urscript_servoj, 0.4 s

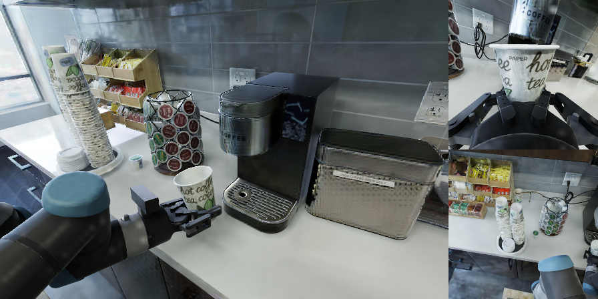R joints -248 -90 131 -26 40 154, 459 -273 90, 94 -29 -17, -24 -94 24, 61. Camera 169 -544 457, 71 52 -48, 58 -81 -3
servoj([-4.3277, -1.5647, 2.2830, -0.4555, 0.6974, 2.6935])
rq_move(72)

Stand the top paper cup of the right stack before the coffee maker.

servoj([-4.3715, -1.4928, 2.2979, -0.4285, 0.7245, 2.8563])
